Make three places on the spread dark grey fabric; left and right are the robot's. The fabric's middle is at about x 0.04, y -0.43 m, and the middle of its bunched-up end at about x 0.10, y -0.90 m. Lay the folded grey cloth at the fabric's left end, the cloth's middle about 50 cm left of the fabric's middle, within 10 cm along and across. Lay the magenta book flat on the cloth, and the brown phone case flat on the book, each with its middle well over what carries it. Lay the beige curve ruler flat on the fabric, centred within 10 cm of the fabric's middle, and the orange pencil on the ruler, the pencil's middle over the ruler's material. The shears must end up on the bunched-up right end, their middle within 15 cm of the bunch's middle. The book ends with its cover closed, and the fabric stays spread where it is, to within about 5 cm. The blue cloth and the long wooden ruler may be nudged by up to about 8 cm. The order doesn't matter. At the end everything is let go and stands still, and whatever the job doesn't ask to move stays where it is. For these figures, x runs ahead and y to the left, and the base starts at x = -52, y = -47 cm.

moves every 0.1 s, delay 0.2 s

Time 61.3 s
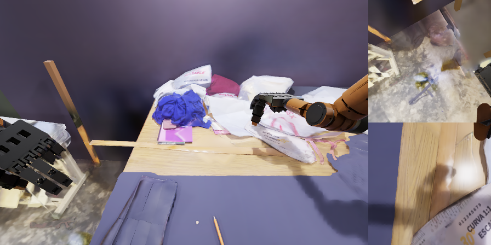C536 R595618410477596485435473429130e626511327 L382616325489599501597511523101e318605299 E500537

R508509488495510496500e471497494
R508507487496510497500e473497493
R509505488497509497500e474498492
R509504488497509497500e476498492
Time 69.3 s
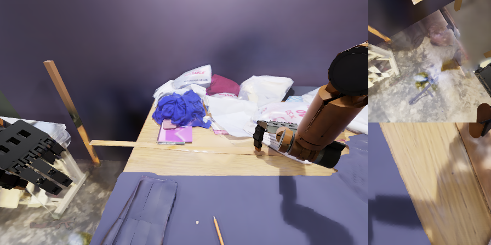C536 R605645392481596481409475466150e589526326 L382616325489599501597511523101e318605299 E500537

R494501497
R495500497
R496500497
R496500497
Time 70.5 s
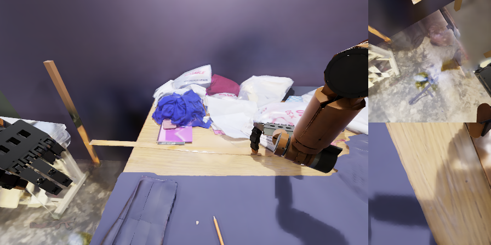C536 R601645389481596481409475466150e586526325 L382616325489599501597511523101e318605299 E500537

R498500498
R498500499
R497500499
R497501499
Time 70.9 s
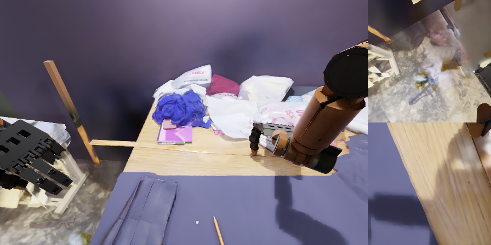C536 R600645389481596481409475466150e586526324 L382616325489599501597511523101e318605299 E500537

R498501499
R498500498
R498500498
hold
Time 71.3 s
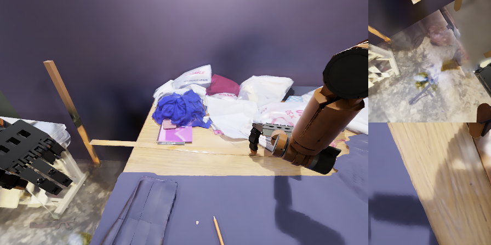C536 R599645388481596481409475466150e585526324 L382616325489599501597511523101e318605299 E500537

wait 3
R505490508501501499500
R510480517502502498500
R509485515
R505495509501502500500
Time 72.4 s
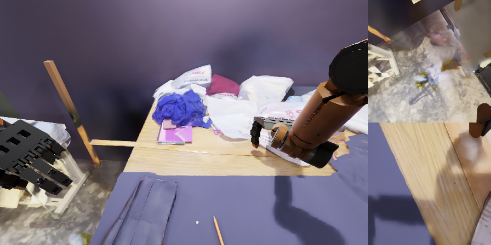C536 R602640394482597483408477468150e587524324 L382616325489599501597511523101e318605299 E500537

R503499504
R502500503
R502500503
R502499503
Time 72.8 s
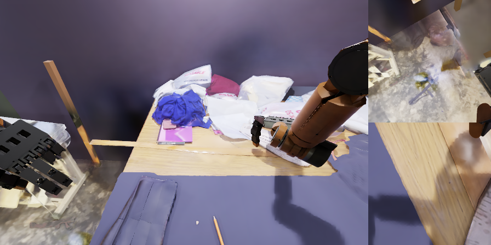C536 R603640396483597484407478469150e588524325 L382616325489599501597511523101e318605299 E500537

R502499503
R502500503500501499500
R502500502
R501500502
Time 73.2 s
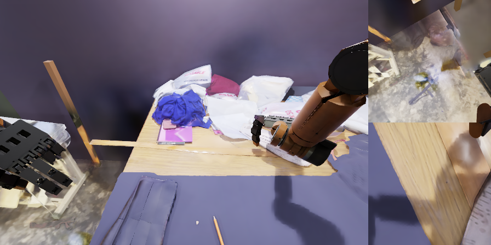C536 R604640397483597484407479470150e588524325 L382616325489599501597511523101e318605299 E500537

R501499502
R502499502
R502499502
R502499502501501500500
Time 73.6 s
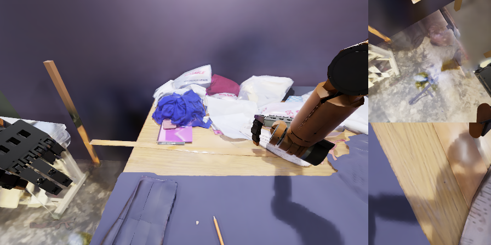C536 R605640398483597484407479470150e588525325 L382616325489599501597511523101e318605299 E500537

R501500502
R501500502
R502500502
R502500502
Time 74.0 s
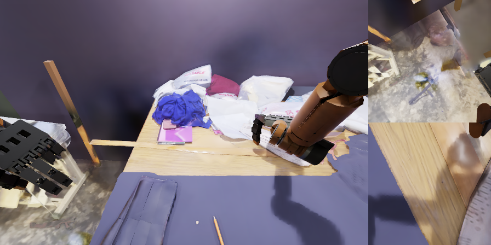C536 R605640398483597485407479470150e588525326 L382616325489599501597511523101e318605299 E500537

hold
hold
hold
hold
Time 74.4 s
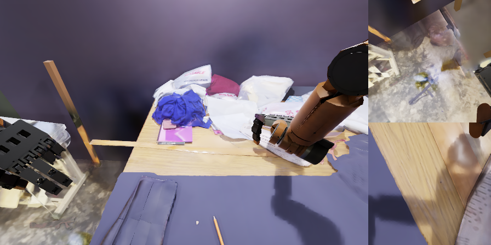C536 R606639399483597485407479470150e589525326 L382616325489599501597511523101e318605299 E500537

R499502502500501499500
R499504504500502499500
R498505504
R499505504500502500500
R499504504
R499504503500502500500
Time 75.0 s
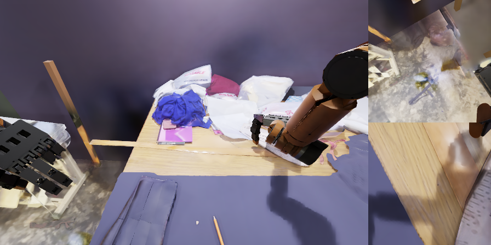C536 R606641401484598486406481473150e588528327 L382616325489599501597511523101e318605299 E500537

R499503502
R499503501
R500503501
R500503501
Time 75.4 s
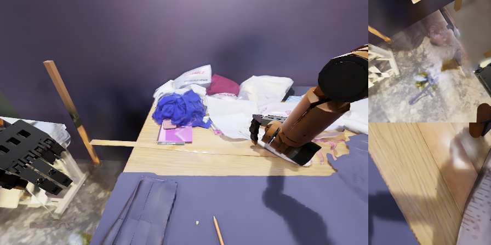C536 R605643402484598486405481475150e587530328 L382616325489599501597511523101e318605299 E500537

R500503500
R500503500
R500502500
R500502500
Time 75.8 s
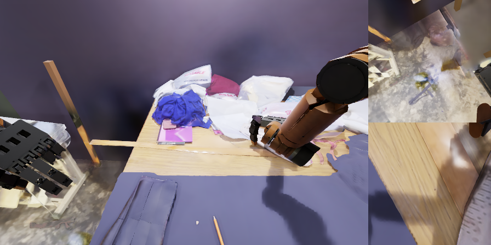C536 R605644402484598486405480475150e587531328 L382616325489599501597511523101e318605299 E500537

R500502500
R500502500
R499502500
R500502500
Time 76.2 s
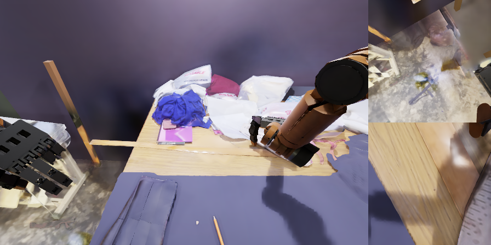C536 R605645402484598486405480475150e587532328 L382616325489599501597511523101e318605299 E500537

R500502500
R500502500
R500502500
R500502500
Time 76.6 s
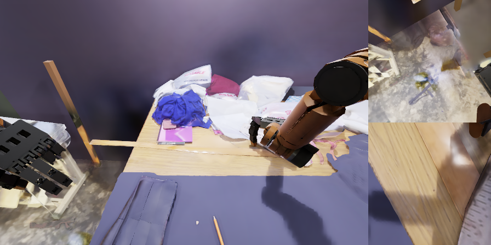C536 R605646402484598486405481475150e587532328 L382616325489599501597511523101e318605299 E500537

R500502500
hold
hold
hold
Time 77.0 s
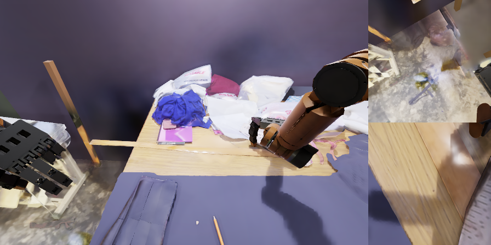C536 R605647402484598486405480475150e587533329 L382616325489599501597511523101e318605299 E500537

hold
R502500500501499500500
R504500500502497499500
R505500500502497498500
R504500500
R502500500
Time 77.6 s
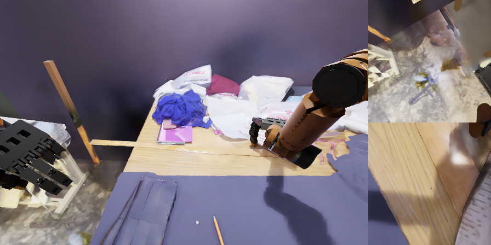C536 R606647402485598487406482472150e586533329 L382616325489599501597511523101e318605299 E500537

R502500501501498499486
R503500501501498499486
R503500500501498498500
R502499501
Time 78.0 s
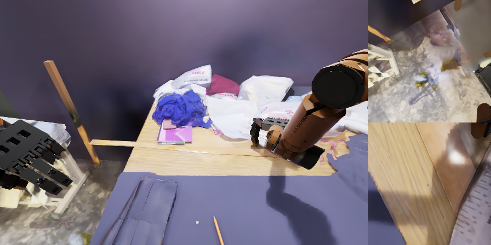C536 R607647402486598489406483470136e586534329 L382616325489599501597511523101e318605299 E500537

R503500501501499499500
R503500501
R502500500500499499500
R500500500500499499490
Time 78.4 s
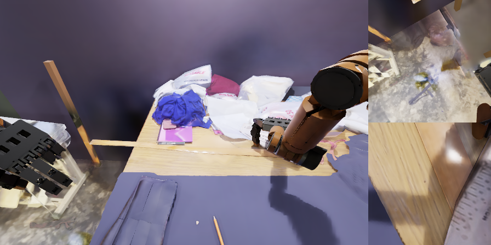C536 R608646403488599490407486468137e586535329 L382616325489599501597511523101e318605299 E500537

R500500500500500500490
hold
hold
hold
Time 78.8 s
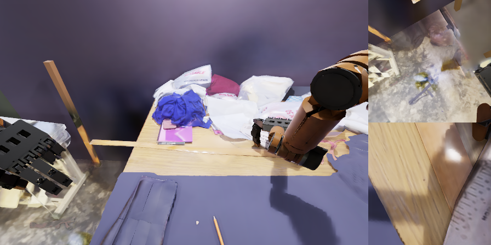C536 R608647403489599490407486467126e586535329 L382616325489599501597511523101e318605299 E500537

R501500500502498499500
R501500500503496497500
R501500500501497498490
R501500500500499500490
hold
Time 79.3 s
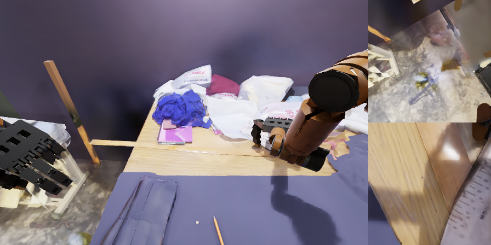C536 R609646403491599492408489463124e585536328 L382616325489599501597511523101e318605299 E500537

hold
hold
hold
hold
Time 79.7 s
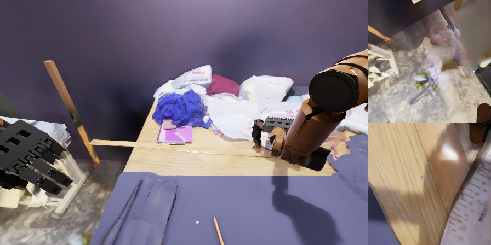C536 R609646403491599492408489463117e585536328 L382616325489599501597511523101e318605299 E500537

R499500499500500500490
R498501499500500500490
R498501499
R498501499500500500492
R498501499500500500490
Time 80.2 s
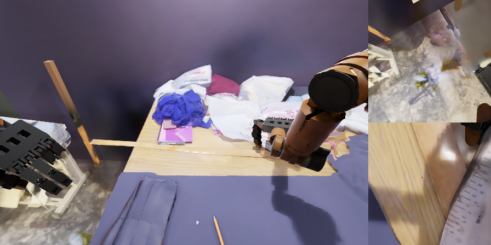C536 R608646403491599492408489463108e585536328 L382616325489599501597511523101e318605299 E500537

R498502499500500500495
R498501499
R500500499
hold
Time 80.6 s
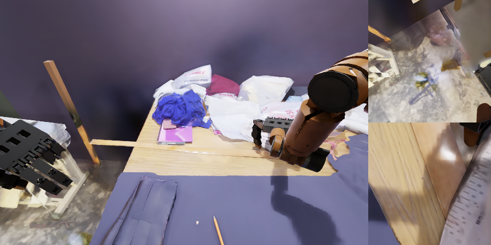C536 R608646403491599493408489463099e584536328 L382616325489599501597511523101e318605299 E500537

hold
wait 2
R500496499
R499492498
R498488496
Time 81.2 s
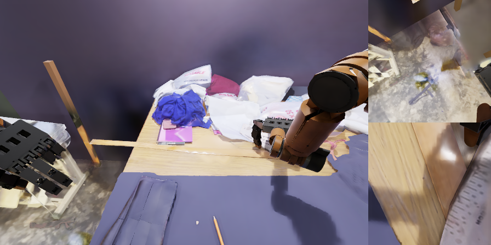C536 R608646403491599493408489463100e584535328 L382616325489599501597511523101e318605299 E500537

R497485494
R496480491
R494477488
R492472495500496500500
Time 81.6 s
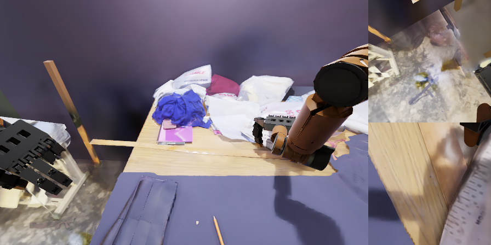C536 R607641400491599492408489463100e585530325 L382616325489599501597511523101e318605299 E500537

R491468503500493500500
R494479508500492500500
R494492509500491500500
R495496509500491500500
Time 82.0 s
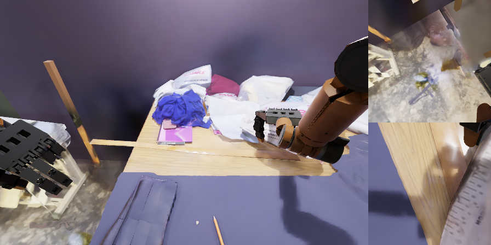C536 R603629399492599491411489455100e587520321 L382616325489599501597511523101e318605299 E500537

R495496509500491500500
R495497507500491500500
R494497506500491500500
R494498506500492500500
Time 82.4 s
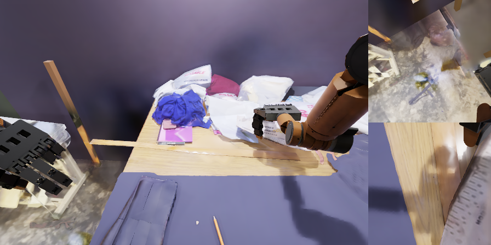C536 R601628403493599490418489444100e591517321 L382616325489599501597511523101e318605299 E500537

R494498505500492500500
R494498504500491500500
R494498503500491500500
R494498502500491500500
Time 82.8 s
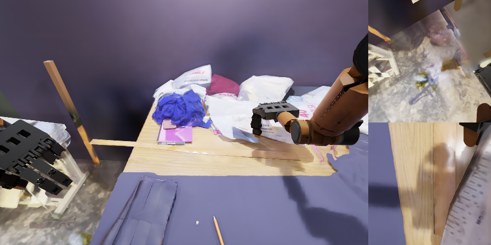C536 R598627405495599489426489433100e595516323 L382616325489599501597511523101e318605299 E500537

R494498502501491500500
R494498501501491500500
R493499500500491500500
R493499499500491500500
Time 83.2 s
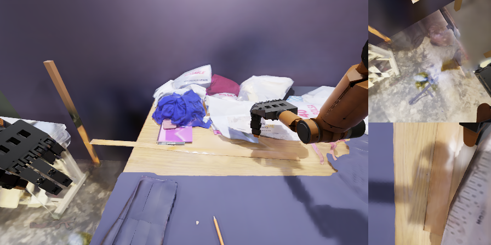C536 R594626405496599489438489422100e600515325 L382616325489599501597511523101e318605299 E500537

R493499499500491500500
R494499497500492500500
R494499495500492500500
R494499494500491500500
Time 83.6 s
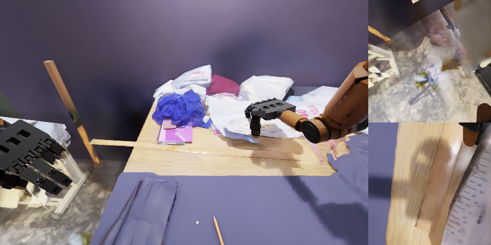C536 R591626404498599489449489414100e604515326 L382616325489599501597511523101e318605299 E500537

R494499495500491500500
R494499494500491500500
R494499492500491500500
R494499492500491500500
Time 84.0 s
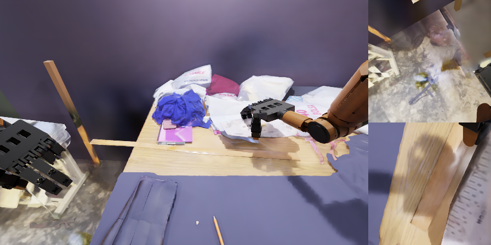C536 R588626402499599488460489409100e608514326 L382616325489599501597511523101e318605299 E500537

R494499493500491500500
R494499491500491500500
R495499489500491500500
R495500488500491500500
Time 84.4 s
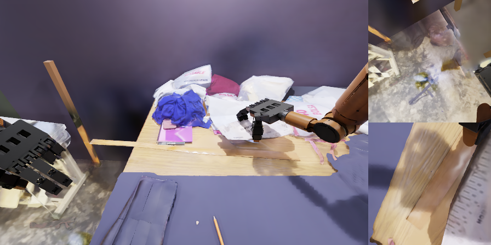C536 R585626398501599488474489404100e611514327 L382616325489599501597511523101e318605299 E500537

R495500488501491500500
R493500481500487500500
R491500474500484500500
R492499470501483500500
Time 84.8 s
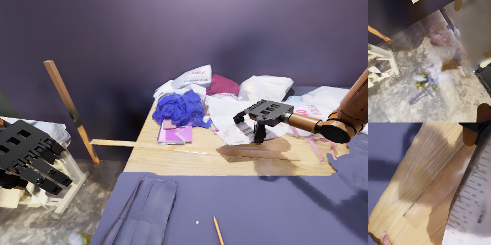C536 R582626392503599489489489401100e614514327 L382616325489599501597511523101e318605299 E500537

R494500466500482500500
R497500463500482499500
R498500461500482499500
R499500459499482500500
